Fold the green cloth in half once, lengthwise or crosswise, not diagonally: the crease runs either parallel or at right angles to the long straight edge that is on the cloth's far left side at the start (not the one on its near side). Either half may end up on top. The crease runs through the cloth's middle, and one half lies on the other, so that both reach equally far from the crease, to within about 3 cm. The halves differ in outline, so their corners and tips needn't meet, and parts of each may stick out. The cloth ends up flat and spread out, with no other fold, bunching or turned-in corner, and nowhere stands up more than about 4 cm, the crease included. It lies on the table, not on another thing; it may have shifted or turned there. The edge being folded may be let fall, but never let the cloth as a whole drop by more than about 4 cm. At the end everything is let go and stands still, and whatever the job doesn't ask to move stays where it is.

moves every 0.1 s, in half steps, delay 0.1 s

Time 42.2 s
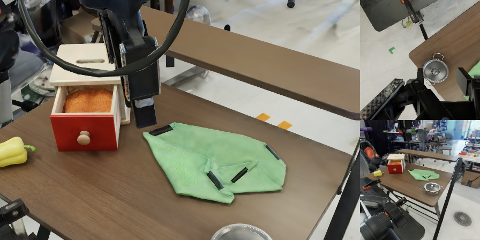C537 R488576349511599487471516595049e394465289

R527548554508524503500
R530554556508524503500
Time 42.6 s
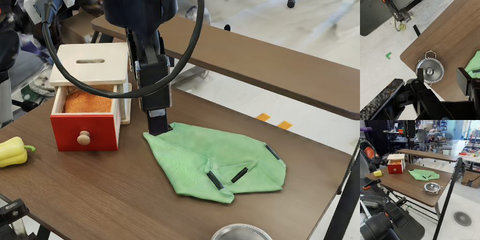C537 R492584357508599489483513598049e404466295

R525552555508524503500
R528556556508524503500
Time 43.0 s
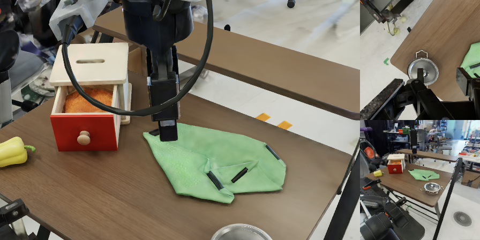C537 R495592364506599491495510599049e413469301

R523554553508524503500
R523560555508526503500
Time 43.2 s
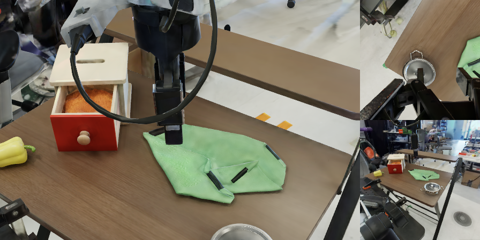C537 R497597368505600492501508600049e417470304

R524564557508528503500
R526570565510530503500
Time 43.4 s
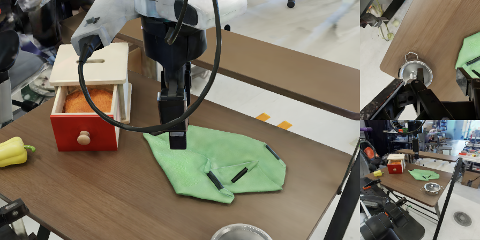C537 R499601371504600493507507600049e422472307

R519556553508524503500
R519562551508524503500
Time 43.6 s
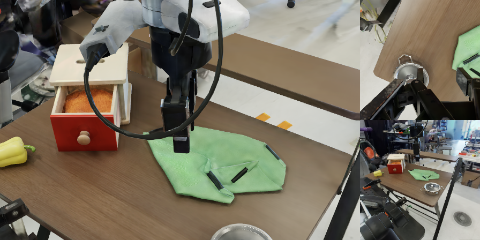C537 R500605375503600495514505599049e426475310

R521568553508528503500
R524576557510530503500
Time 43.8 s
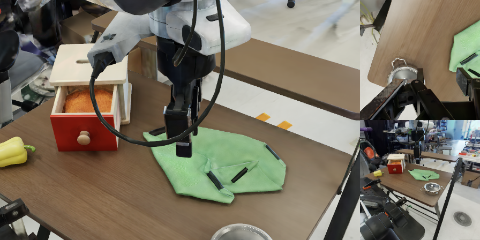C537 R502610378502600496519503598049e429477312

R521562545508524503500
R521568541504516504500
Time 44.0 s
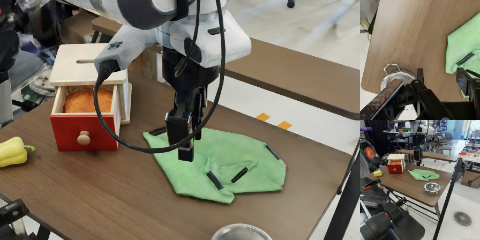C537 R503615381501600498525501597049e433480315

R522572539502510502500
R521578541502506500500
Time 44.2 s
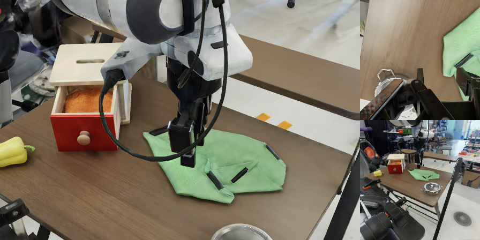C537 R504620384500600499528501596049e436484317

R518566535
R516562527
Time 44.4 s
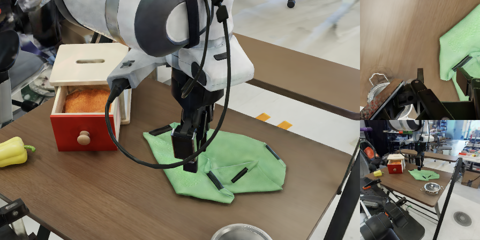C537 R505625386499600499529501596049e439487320

R515554519
R515548513
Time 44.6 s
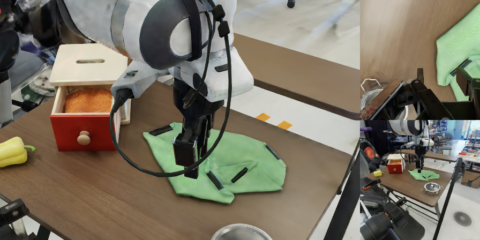C537 R505630388499600500529501596049e441490322

R513542511
R511536509
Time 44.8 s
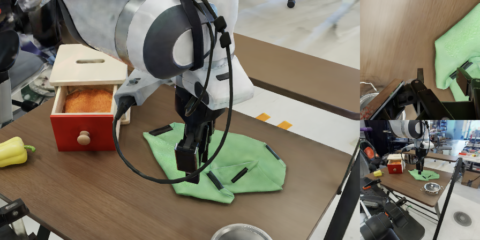C537 R506633389499600500530500595049e443492324

R508530507
R508524505
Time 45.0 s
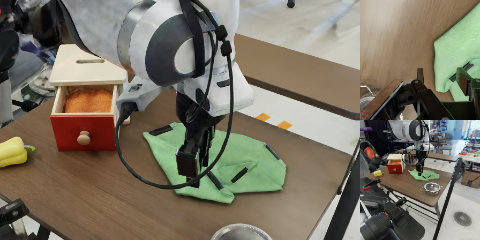C537 R506636389499600500530500595049e444494325

R508522505
R508522503
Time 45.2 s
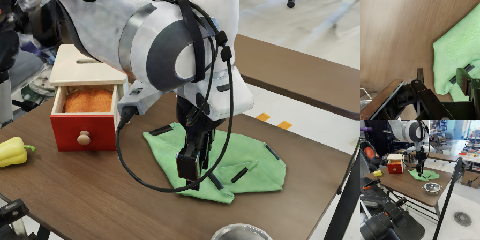C537 R506637390499600500530500595049e445495325

R508522503
R508518501
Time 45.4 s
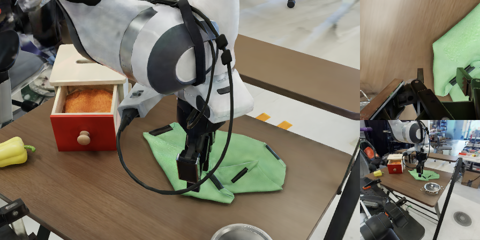C537 R506639390498600500530500595049e445496326

R508512501
R508506501
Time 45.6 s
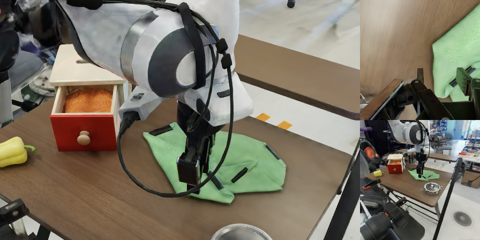C537 R506640390498600500530500595049e446497326

R508502500
R506502500
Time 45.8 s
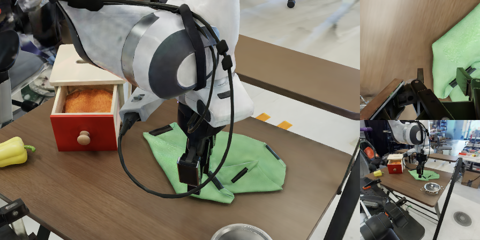C537 R506640390498600500530500595049e446497327

R506502498
R504502500
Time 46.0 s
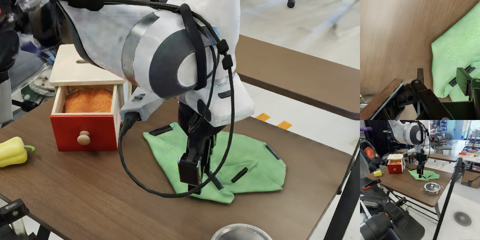C537 R507640390499600500530500595049e446497327

hold
hold
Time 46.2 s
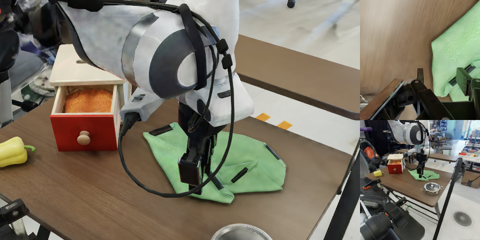C537 R507640390500600500530500595049e446498327

hold
hold
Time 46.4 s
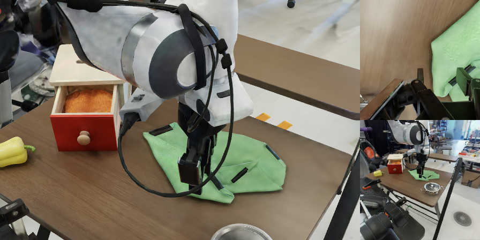C537 R507640391500600500531500595049e446498327

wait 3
R500506496
R498512494
R498516492
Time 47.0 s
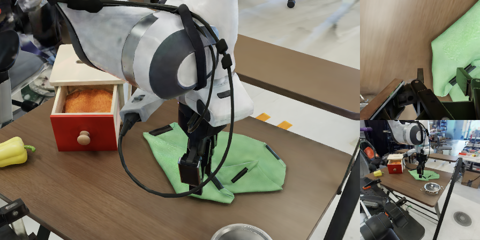C537 R507641390500600500531500595049e446498327

R498520492
R497520490
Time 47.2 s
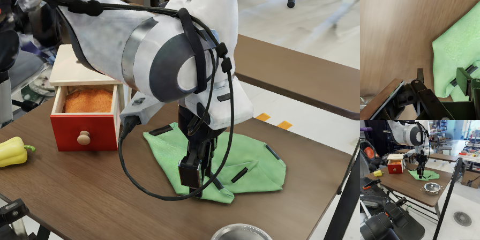C537 R507642390500600500531500595049e446498328

R497518490
R498518492
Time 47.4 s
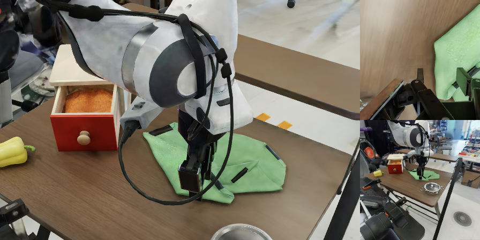C537 R507643390500600500531500595049e446499328

R498518496
R498516496
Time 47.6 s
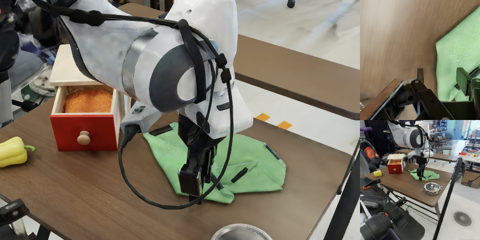C537 R507645389500600500531500595049e447500328

R498516498
R500516498
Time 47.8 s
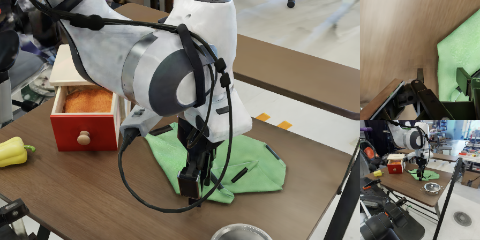C537 R507646389500600500531500595049e447501328

R500516500
R500518500
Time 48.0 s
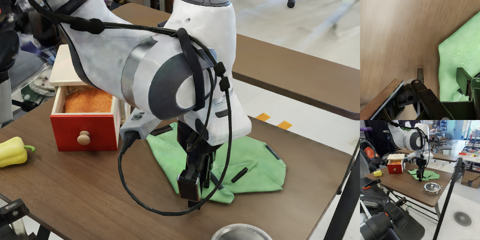C537 R507647389500600500531500595049e448501329

R500518500
R500500500
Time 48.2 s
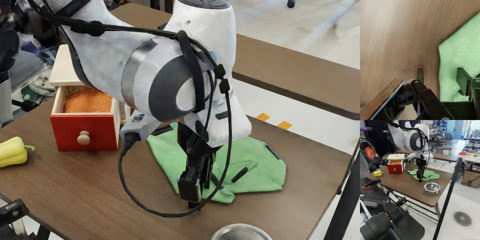C537 R507648389500600500531500595049e448502329

hold
hold
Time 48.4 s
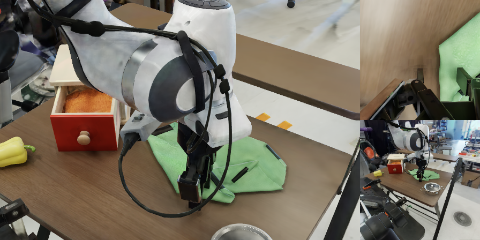C537 R507648389500600500531500595049e448502329

hold
R498502498500500500460
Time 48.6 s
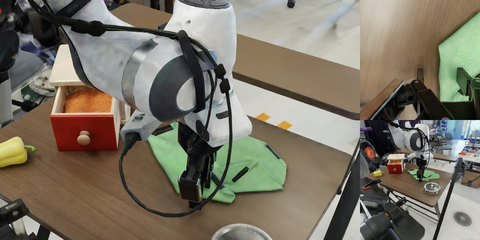C537 R507648389500600500531500595049e448502329

R498502498500500500460
R498502498500500500460
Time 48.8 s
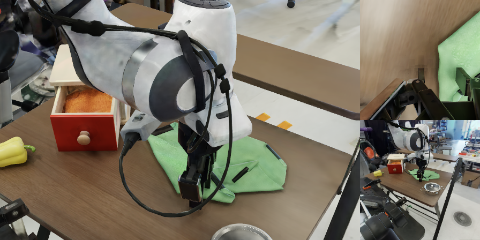C537 R507647389501600500531500595042e448502329

R496504494498500502463
R494506492498500502472
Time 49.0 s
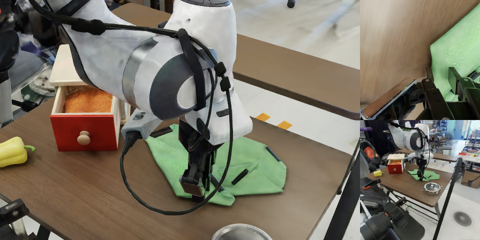C537 R508647390501600501531499595022e448502329

R493506490498500502482
R492504495498500502491
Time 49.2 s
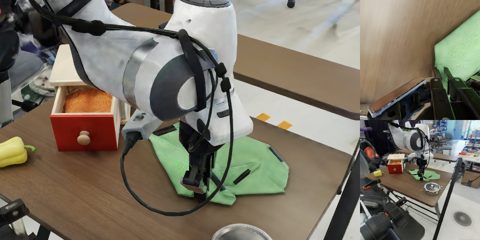C537 R508647390501600500531499595009e448502329

R494502494498500502491
R494502494498500502491
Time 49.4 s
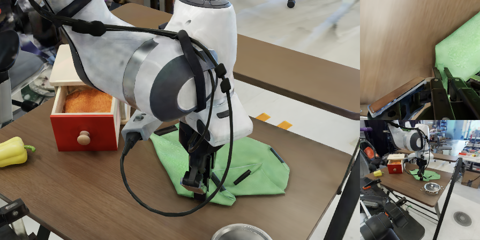C537 R508648389501600500531499595009e448502329

R494502494
R494502494
R494502496
R494502496
R494502496
R494502496
R494502496
R494502496
R494502496
R494502496
R494502496
R494502496
R493472490
R491444483498500504491
R491416483
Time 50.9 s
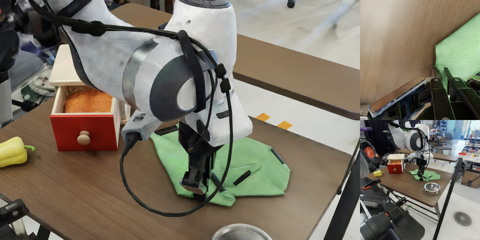C537 R507647389501600500531500595009e448501329

R493392486
R496374494
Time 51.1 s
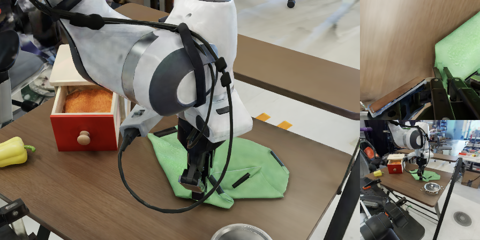C537 R507644388500600498531502595009e446499328

R494368502
R497374518506500502491
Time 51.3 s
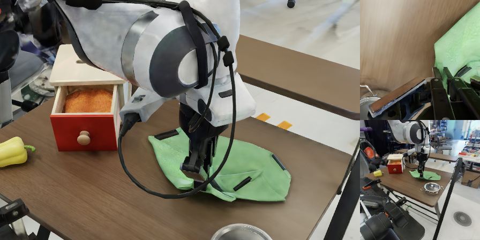C537 R508637387500600498531502595009e444495326

R500384532510500501491
R507408554518498499491
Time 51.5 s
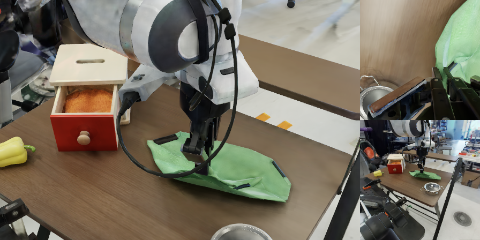C537 R508629388501600498532502595009e441491324

R514428571524498497491
R523450587532498494491
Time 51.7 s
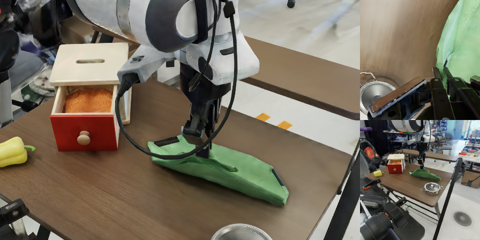C537 R508623392501600501532499595009e440489323

R534464600538498492491
R541480606545498487491
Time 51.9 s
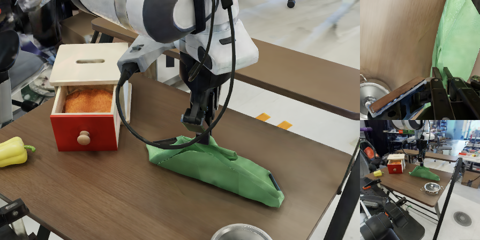C537 R509621397503600507531493595009e439489323

R545494609549498487491
R547512605551498485491
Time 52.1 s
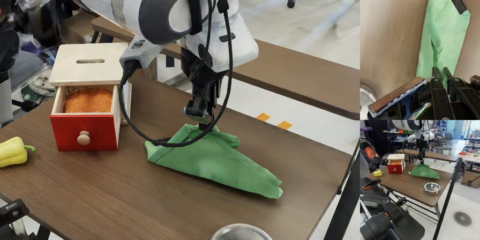C537 R510620404505598517531483594009e441490323

R548522601551500485491
R548536593549500485491
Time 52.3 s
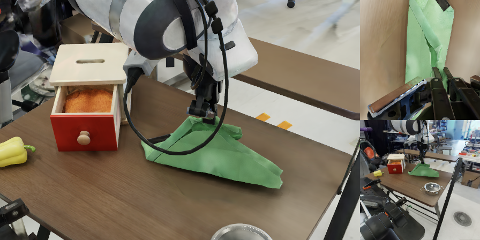C537 R512622411508596528530471591009e444493323

R548542587547500485491
R542528566535500488491
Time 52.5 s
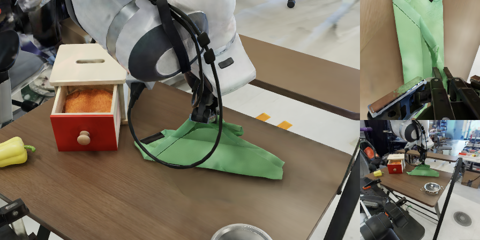C537 R513626416511592538528461588009e448497323

R542528556529502490491
R543522551525502490491
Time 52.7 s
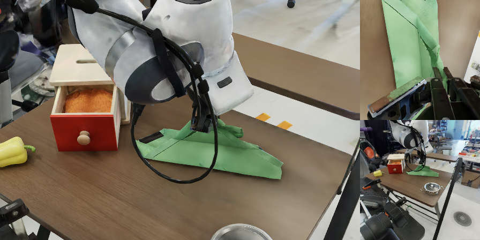C537 R514631420513589544527454585009e453503323

R541518550523504491491
R539508540518504493491
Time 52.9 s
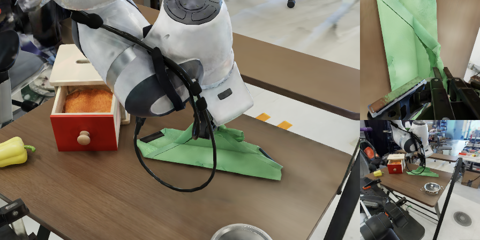C537 R515634422513587548526450583009e456507323

R536506534514504493491
R536502530512502495491
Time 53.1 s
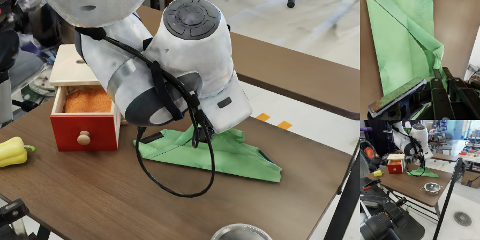C537 R515637424514585550526448581009e458511323

R534500526510502493491
R534498524510502493491
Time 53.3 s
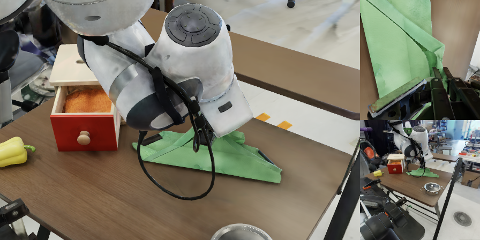C537 R516639425514585551526447581009e459513324

R533496522510502493491
R531496522508502494491
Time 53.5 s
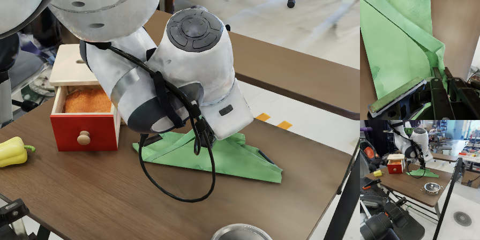C537 R516640426514585551526447581009e459515324

R532496524508502494491
R532494524508502494491
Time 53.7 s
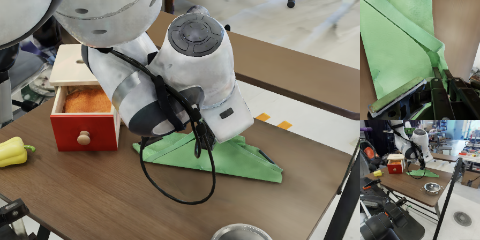C537 R516642426514585552526447580009e460516324

R529490522508502494491
R529488518508504494491
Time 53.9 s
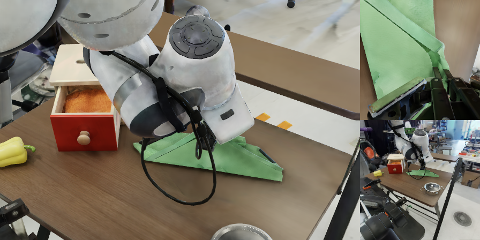C537 R517642427514584552526446580009e460517325

R527488514506504494491
R525488512506502494491
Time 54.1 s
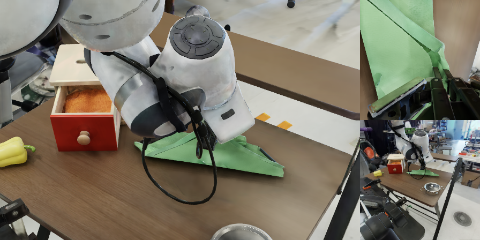C537 R517642428514584552526446580009e460518325

R525486510506502494491
R525486510506502494491
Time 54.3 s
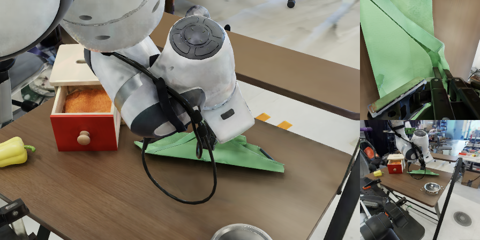C537 R517642428514584552526446580009e460518325

R523488509506502496491
R516490507
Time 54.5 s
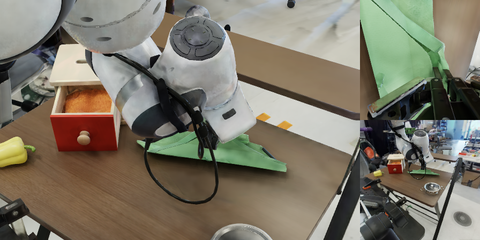C537 R519642429516583553525445579009e460519325

R508492505
R504492502
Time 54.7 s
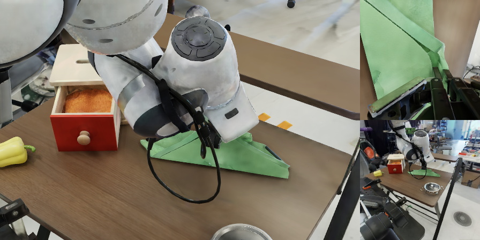C537 R520641429517583554525444579009e461519325

R500494500
R498496498
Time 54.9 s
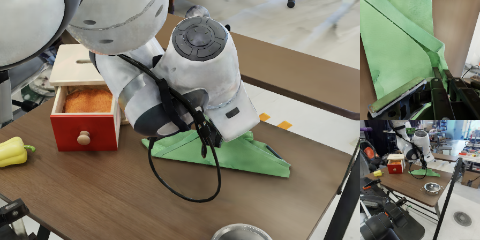C537 R520641430517582554525443578009e461519325

hold
R498500496
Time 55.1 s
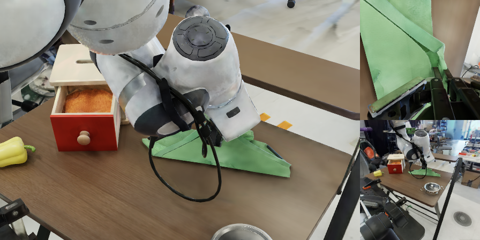C537 R521641430517582555525443578009e461519325

R496502496
R496502496
R496502498
R496500498
R496500498
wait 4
